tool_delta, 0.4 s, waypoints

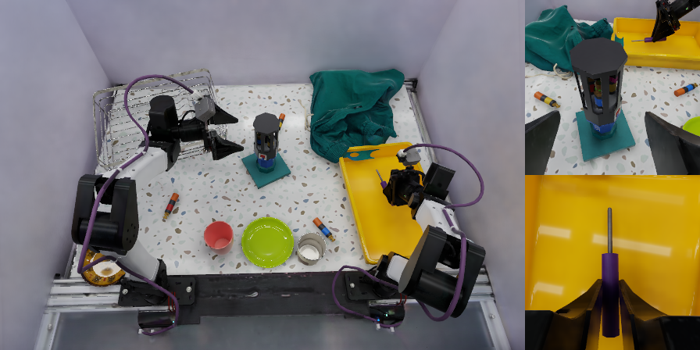R 375 908 460, -19 65 74, 98 5 21, 17. L -73 738 543, 98 8 21, 21 0 -98, 86. Camera 961, 0 87 49, 100 0 0

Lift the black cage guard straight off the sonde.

R532462470486491519483 L496488541487495499500
